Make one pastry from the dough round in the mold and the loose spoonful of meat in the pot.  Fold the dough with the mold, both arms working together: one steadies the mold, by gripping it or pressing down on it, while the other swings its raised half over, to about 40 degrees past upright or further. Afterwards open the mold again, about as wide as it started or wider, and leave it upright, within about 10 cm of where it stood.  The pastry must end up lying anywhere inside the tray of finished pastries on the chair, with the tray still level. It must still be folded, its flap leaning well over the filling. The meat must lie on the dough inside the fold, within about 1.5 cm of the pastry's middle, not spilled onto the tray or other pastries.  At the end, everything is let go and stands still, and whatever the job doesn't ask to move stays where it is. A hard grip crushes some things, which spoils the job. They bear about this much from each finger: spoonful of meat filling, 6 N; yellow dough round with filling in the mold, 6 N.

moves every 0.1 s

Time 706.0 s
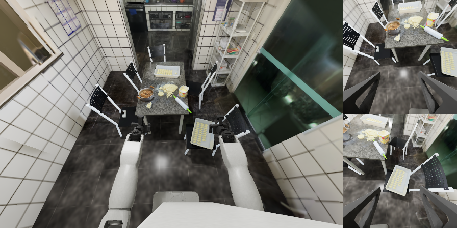C554 R585681361507561579599486501089e576650210 L443683362494562578599511499089e451651211 E500553

B505502502
L497499500 B509505501
L497499500 B513507501
L498499500 B516509500
B517510500
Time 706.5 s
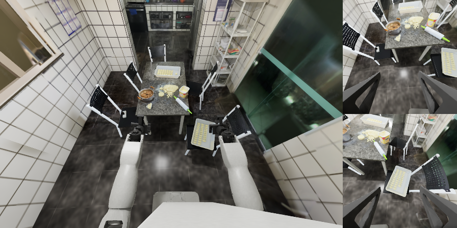C553 R585682360507561579599486502089e577651209 L444684361494562578599511499089e452651210 E500553

B518510500
B518510500
B518510500
B518510500
B517510500
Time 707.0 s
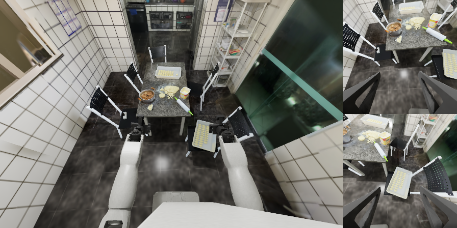C553 R586681359507561579599486502089e578650208 L444683360494562578599511499089e452650209 E500553

B517510500
B517511500
B518511500
B518511500
B518510500
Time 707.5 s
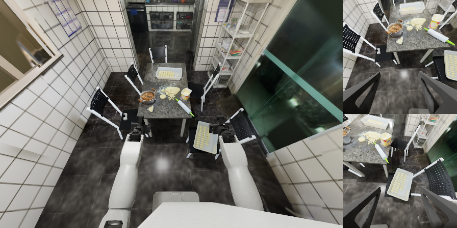C554 R581684362507561579599486502089e573653211 L439686363494562578599511499089e448653212 E500553

B518510500
B518510500
B517510500
B517510500
B517510500
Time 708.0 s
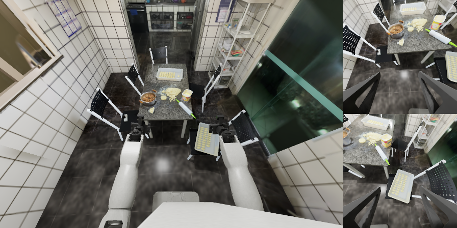C554 R587685359507561579599486501089e578655208 L445688360494562578599511499089e453655209 E500553

B518510500
B518511500
B518511500
B518511500
B518510500
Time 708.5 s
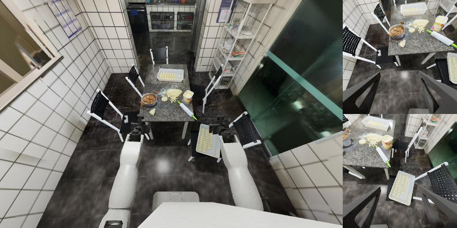C553 R585682361508561579599486500089e575652210 L443685364495562578599511498089e450652213 E500553

B517510500
B517510500
B517510500
B518510500
B518510500
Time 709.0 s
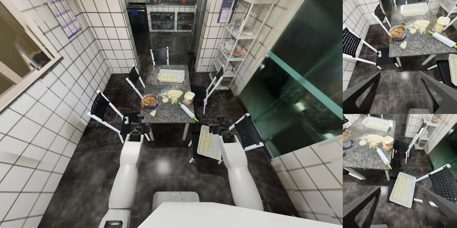C554 R589684360507561579599486501089e580653209 L447686361494562578599511499089e455653210 E500553

B518510500
B518511500
B517511500
B517511500
B517510500
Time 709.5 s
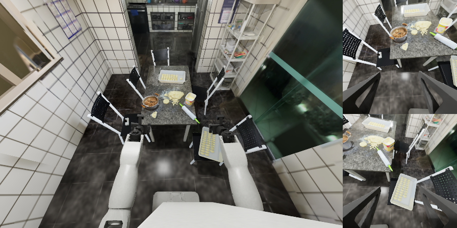C554 R588686358508561579599486500089e577655207 L446688362495562578599511497089e452655211 E500553

B518510500
B518510500
B518510500
B518510500
B518510500
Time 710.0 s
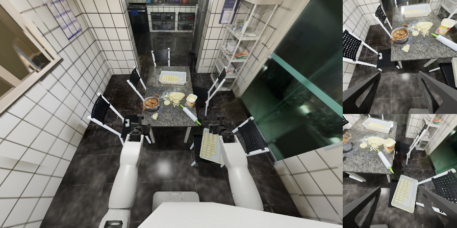C553 R586686359507561579599486502089e578655208 L444688360494562578599511499089e453655209 E500553

B517510500
B517511500
B517511500
B518511500
B518510500
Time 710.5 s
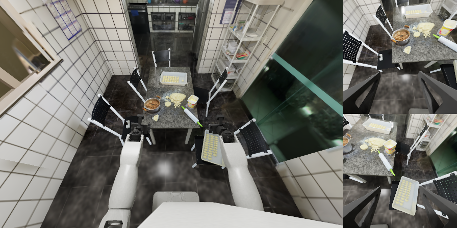C554 R586686360507561579599486501089e578655209 L445688362494562578599511499089e453655211 E500553

B518510500
B518510500
B518510500
B518510500
B517510500
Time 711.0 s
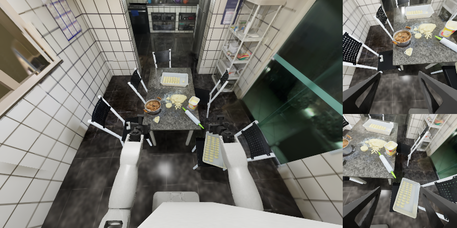C554 R588682354507561579599486502089e580651202 L446684354494562578599511499089e455651203 E500553

B517511500
B517511500
B517511500
B518510500
B518510500
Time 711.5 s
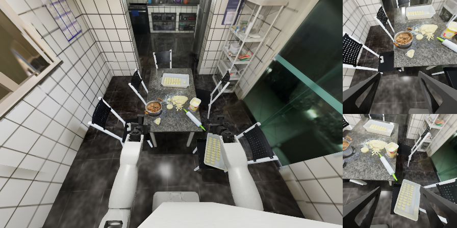C554 R585682357508561579599486500089e574651206 L443684360495562578599511497089e449651209 E500553

B518510500
B518510500
B518510500
B517510500
B517510500
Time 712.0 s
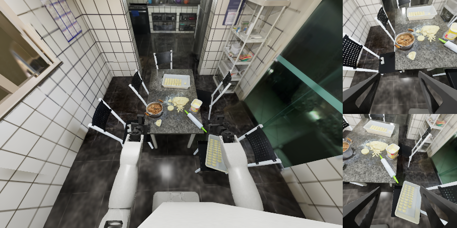C554 R585681362508561579599486501089e576650211 L444683364495562578599511498089e451650213 E500553

B517510500
B518511500
B518511500
B518511500
B518510500
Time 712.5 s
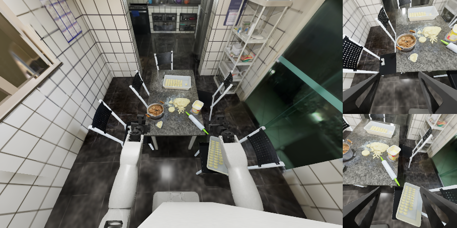C553 R585683359508561579599486501089e575652208 L443685361495562578599511498089e450652210 E500553

B517510500
B517510500
B517510500
B518510500
B518510500
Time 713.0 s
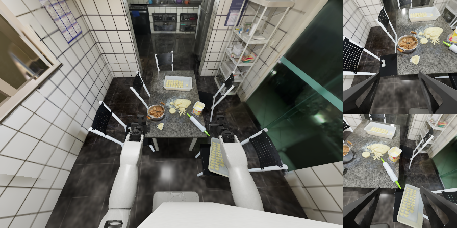C555 R584684358508561579599486501089e574653207 L442687360495562578599511498089e449653209 E500553

B518510500
B518511500
B518511500
B517511500
B517510500
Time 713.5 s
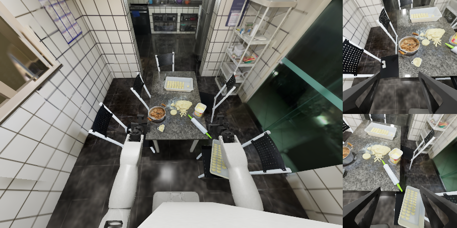C554 R589684361508561579599486501089e580653210 L447686363495562578599511498089e454653212 E500553

B517510500
B518510500
B518510500
B518510500
B518510500
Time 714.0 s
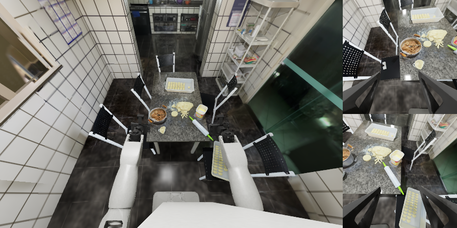C554 R589681360508561579599486501089e579650209 L447683363495562578599511498089e454650212 E500553

B517510500
B517511500
B517511500
B518511500
B518510500
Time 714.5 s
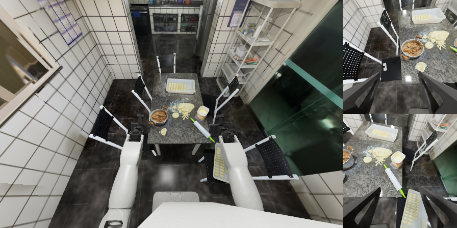C554 R587684357507561579599486502089e579653206 L445686357494562578599511499089e454653207 E500553

B518510500
B518510500
B518510500
B517510500
B517510500
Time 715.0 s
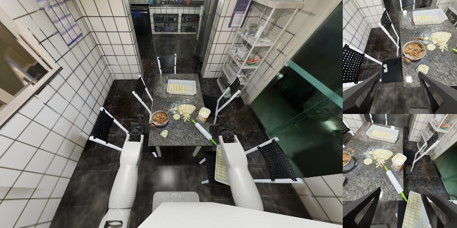C554 R587685359508561579599486501089e578654208 L446687361495562578599511498089e453654210 E500553

B517510500
B518510500
B518511500
B518511500
B518511500
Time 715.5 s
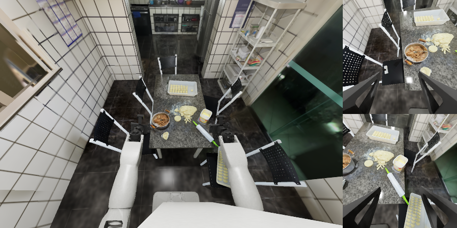C554 R591682360507561579599486502089e583652209 L449685361494562578599511499089e457652210 E500553

B518510500
B517510500
B517510500
B517510500
B518510500
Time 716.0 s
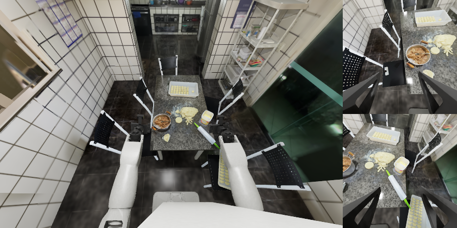C554 R587682361508561579599486501089e578651210 L446685363495562578599511498089e453651212 E500553

B518510500
B518511500
B518511500
B517511500
B517510500
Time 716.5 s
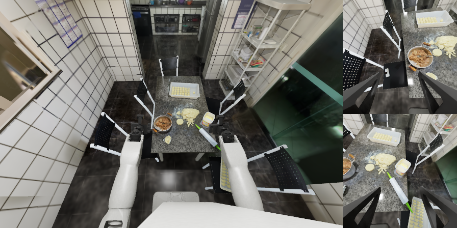C553 R586681363507561579599486502089e578650212 L444683364494562578599511499089e453650213 E500553

B517510500
B518510501
B518510501
B518510500
B518510500
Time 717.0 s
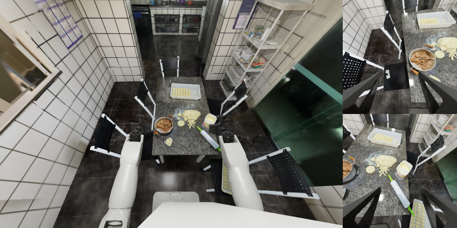C555 R588684357508561579599486500089e578653206 L446686360495562578599511498089e453653209 E500553

B518510500
B517511500
B517511500
B517511500
B518510500
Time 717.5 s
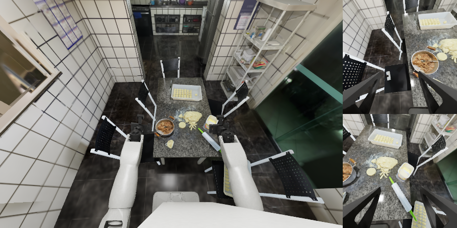C553 R582682361508561579599486500089e572651210 L441684364495562578599511498089e447651213 E500553

B518510500
B518510500
B518510500
B517510500
B517510500
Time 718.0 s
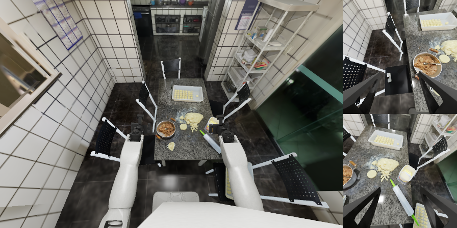C555 R584684357508561579599486501089e575653205 L442687358494562578599511498089e450653207 E500553

B517510500
B518510500
B518511500
B518511500
B518511500
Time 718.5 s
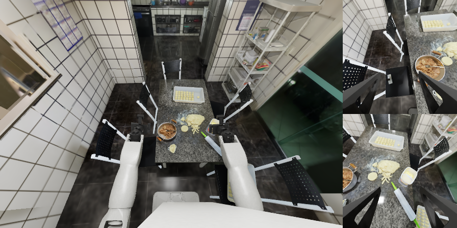C553 R586683361508561579599486501089e577652210 L444686363494562578599511498089e452652212 E500553

B518510500
B518510500
B518510500
B517510500
B517510500
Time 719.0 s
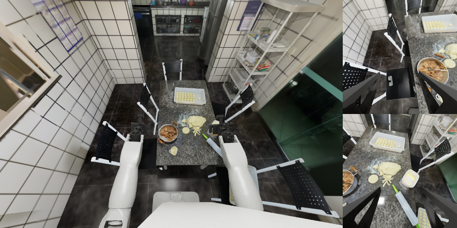C554 R589683362507561579599486502089e580652210 L447685362494562578599511499089e455652212 E500553

B517510500
B517510500
B518511500
B518511500
B518511500
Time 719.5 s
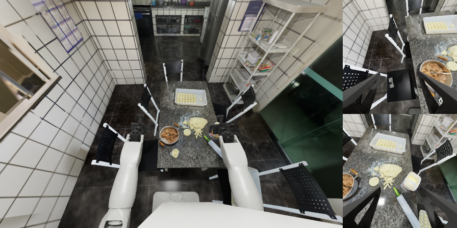C554 R587683360509561579599486500089e576652209 L446686363495562578599511497089e451653212 E500553

B518510500
B518510500
B517510500
B517510500
B517510500
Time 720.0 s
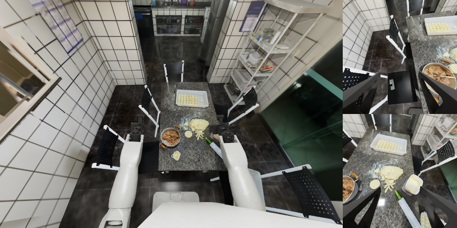C553 R586681363508561579599486501089e577650211 L444684364495562578599511498089e452651214 E500553

B518510500
B518510500
B518511500
B518511500
B518511500
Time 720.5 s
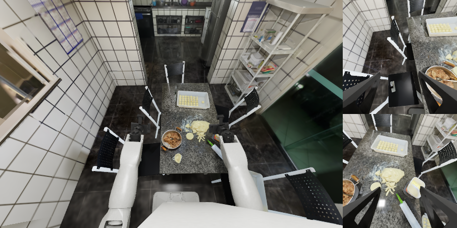C554 R588680355508561579599486501089e579649204 L447682357495562578599511498089e454649206 E500553

B517510500
B517510500
B517510500
B518510500
B518510500
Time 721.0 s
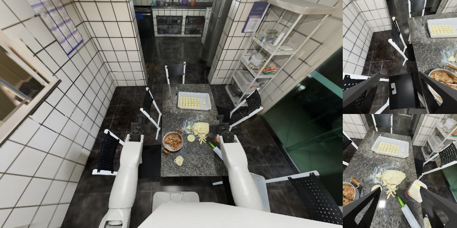C554 R585683358508561579599486501089e576652207 L443686360494562578599511498089e451652208 E500553

B518510500
B518511500
B513508500
B509506500
B505503500
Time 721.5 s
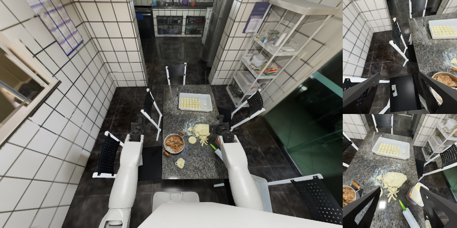C554 R585681360508561579599486501089e576650208 L444683362495562578599511498089e451650211 E500553

hold
hold
hold
R494502502e499500502
R478508506500499503500e498500506
R456517511499498508500e495501512
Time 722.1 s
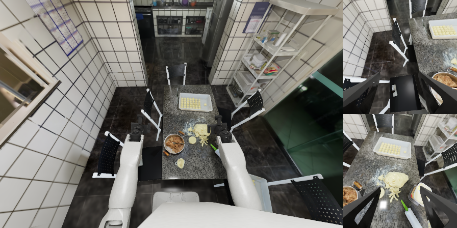C554 R580684360506562578599489501089e576650210 L444683362495562578599511498089e451650211 E500553

R436524516498497510500e493500520
R422527517497497511500e491500526
R411532514495497512500e489499530
R408537507492498511500e488498532
R411540500490499509500e488497533
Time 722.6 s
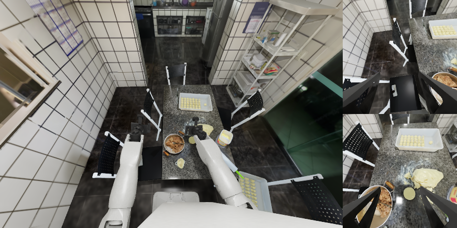C554 R537701364489569571599509506089e571650222 L444683362495562578599511498089e451650211 E500553

R418542492489500506500e488496533
R430544485487501503500e489495532
R444544480487501500500e491494531
R459541479488502497500e492494528
R473536480489503496500e493494525
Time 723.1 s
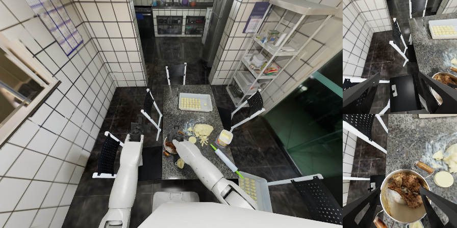C554 R504724352488584554599513501089e566647235 L444683362495562578599511498089e451650211 E500553

R485530482490503495500e495495521
R493522488493502495500e497496516
R498512495497501497500e498497511
R501504500e499499505
hold
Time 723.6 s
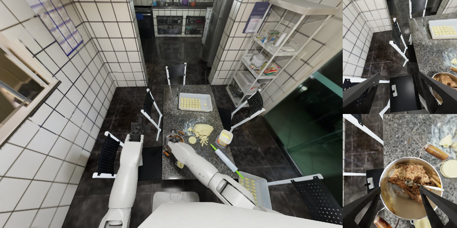C554 R501731347494588546600508498089e565646241 L444683362495562578599511498089e451650211 E500553

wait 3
R501503502
R500505503500501500500
R500511507500501500480
R498514509500501500480
R496516511500501500473
